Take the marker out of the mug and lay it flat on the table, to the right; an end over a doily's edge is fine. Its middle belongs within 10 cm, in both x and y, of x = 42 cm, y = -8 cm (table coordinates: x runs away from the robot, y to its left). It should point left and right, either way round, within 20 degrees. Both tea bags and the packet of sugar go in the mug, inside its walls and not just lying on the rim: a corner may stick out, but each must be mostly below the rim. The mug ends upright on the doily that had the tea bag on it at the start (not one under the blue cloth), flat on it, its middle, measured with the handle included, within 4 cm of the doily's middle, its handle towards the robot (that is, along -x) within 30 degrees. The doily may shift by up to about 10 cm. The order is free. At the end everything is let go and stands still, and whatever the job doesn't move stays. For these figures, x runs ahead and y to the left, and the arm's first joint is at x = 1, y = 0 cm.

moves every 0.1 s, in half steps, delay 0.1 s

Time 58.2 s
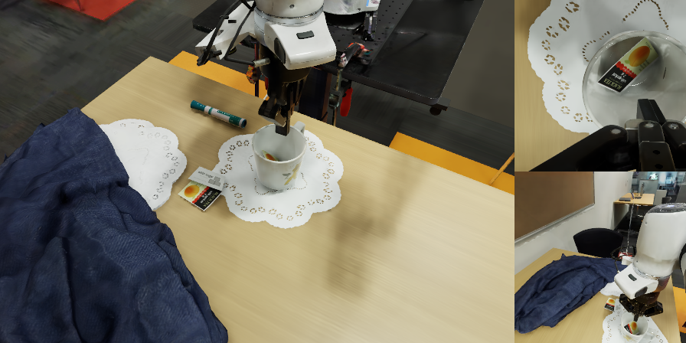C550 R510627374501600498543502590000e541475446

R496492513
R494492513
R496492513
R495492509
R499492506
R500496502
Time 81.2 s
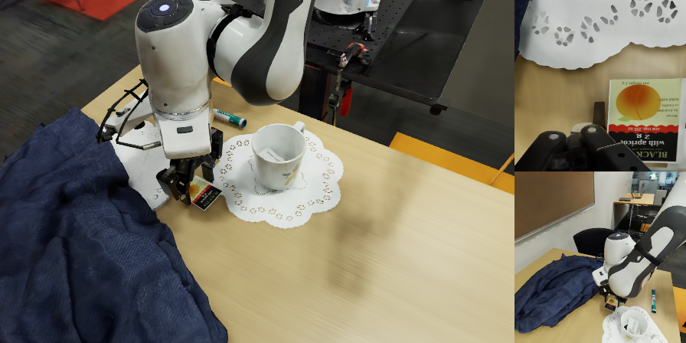C550 R472656365500600500555500583055e524504421

R500496502500500500475
R500496502500500500478
R501496504502500500467
R503500508502500500471
R503502510502500500460
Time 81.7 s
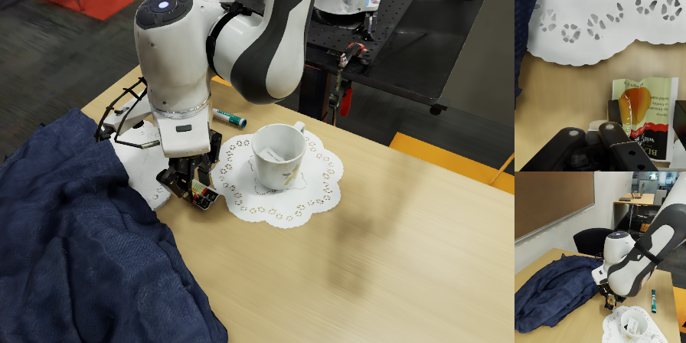C550 R471655364499600499555501583035e524504422

R505504511504500498466
R506506515504500498475
R506506515504500498484
R506506515504500498487
R506506513504500498487
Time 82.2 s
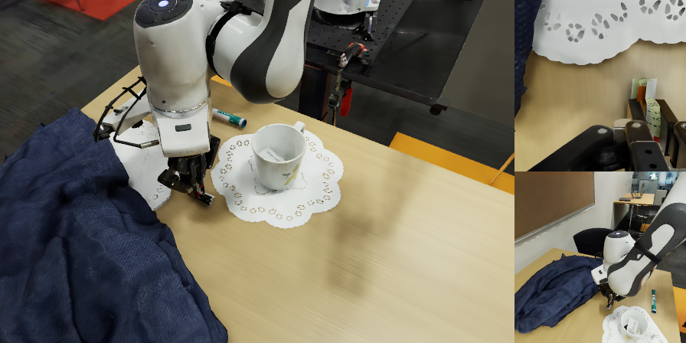C550 R471655364499600499555502583014e524503422

R506504513504500498487
R505504511
R505504511
R505504511
R505504511
R505504511
R505504511
R505504511
R505504511
R505504511
R505504511
R505476511
R505450511
R505402509
R503360506502500500488
R512340500500500502489
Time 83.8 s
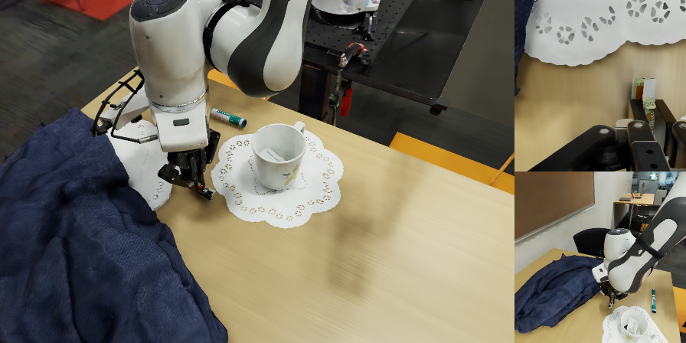C550 R472649366501600501555499583012e526499425

R527334503498500502489
R554368515
R578402524
R568436526
R572460527
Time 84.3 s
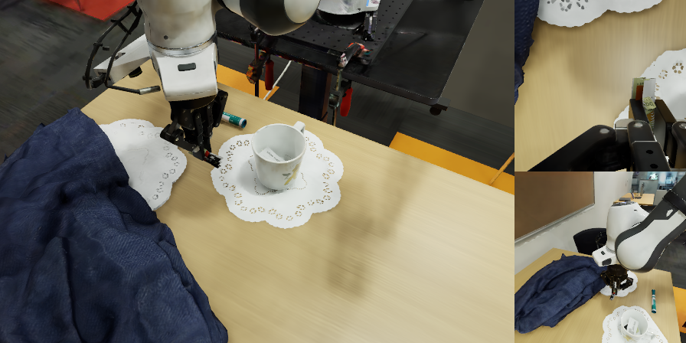C550 R478630366502600500554499584012e532487433

R572470527
R566474524499504506490
R567474522497504506490
R565472518497502506490
R560470515495502507490
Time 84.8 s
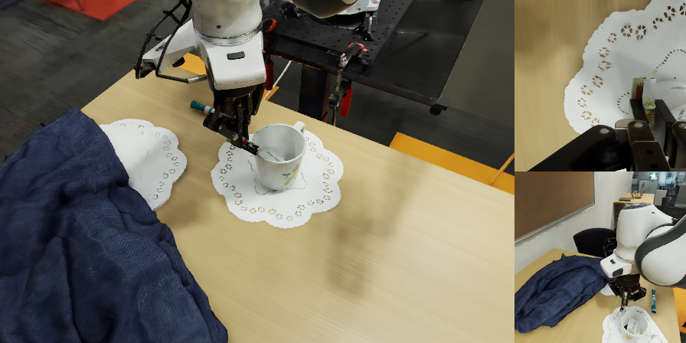C550 R493630372503600502554496584012e538481438

R545470508495502507490
R535470506493504507490
R527470503495504507490
R520472501495504507490
R516472498495502507490
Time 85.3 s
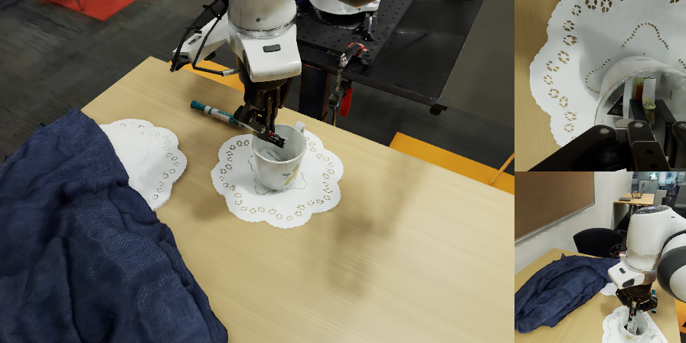C550 R503629375503600503554496584012e541478441

R513474494493502507490
R511474493493502507490
R511476493493502507490
R511476493493502507490
R507476491495504507490
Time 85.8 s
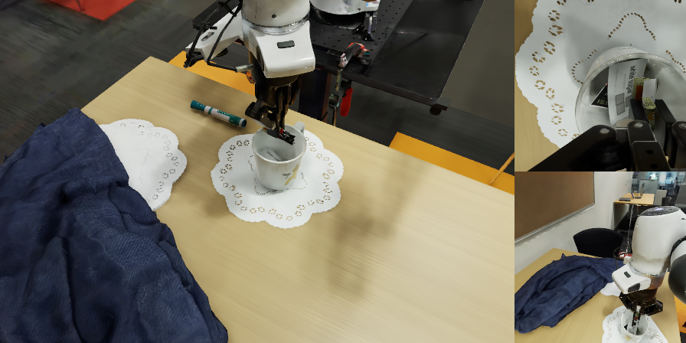C550 R507629377503600503554496584012e543477443

R502476488495504507490
R496474486495502507490
R492474485493502507490
R492476487493502507490
R492476487493502507490
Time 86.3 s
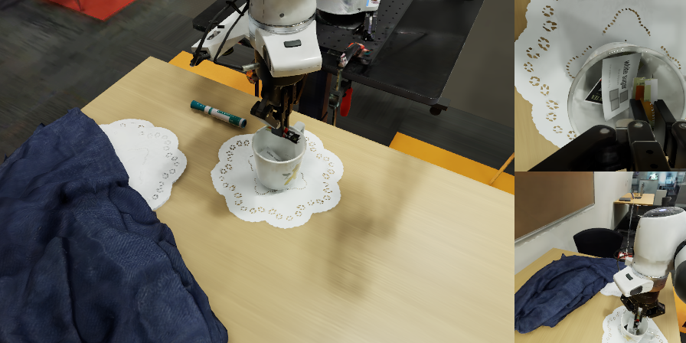C550 R509629377502600503554497584012e543477444

R497478488495502505490
R499484492
R499492496
hold
R498504500
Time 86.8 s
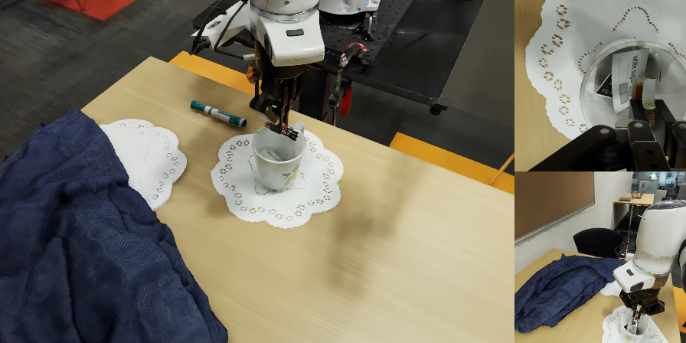C550 R508625376500600500555500583011e543475446

R498504500
R498504500
R498504498
R498504498
R498504498
R498504498
R498504498
R498504498
R500520498
R499536496
R501548496
R503552494
